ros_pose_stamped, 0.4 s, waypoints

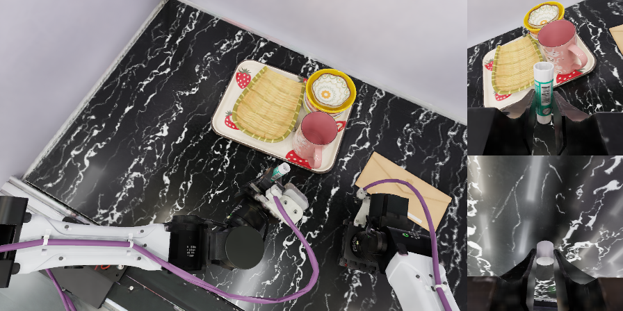R 261 -235 27, 6 2 -100, 24 -97 -1, 19. L 313 0 195, 97 -16 -17, -20 -94 -29, 19. Camera 148 1 766, 28 15 -95, 47 -88 0
right_pose: {position: {x: 0.2613, y: -0.2347, z: 0.0270}, orientation: {x: -0.992, y: -0.123, z: -0.030, w: 0.007}}
right_gripper: {position: 0.0185}
left_pose: {position: {x: 0.3132, y: 0.0002, z: 0.1948}, orientation: {x: -0.746, y: 0.173, z: -0.642, w: 0.044}}
left_gripper: {position: 0.0185}

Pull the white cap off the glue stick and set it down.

right_pose: {position: {x: 0.2513, y: -0.2410, z: 0.0211}, orientation: {x: -0.992, y: -0.127, z: 0.000, w: 0.002}}
right_gripper: {position: 0.0000}
left_pose: {position: {x: 0.3120, y: -0.0036, z: 0.2054}, orientation: {x: -0.735, y: 0.176, z: -0.652, w: 0.058}}
left_gripper: {position: 0.0000}
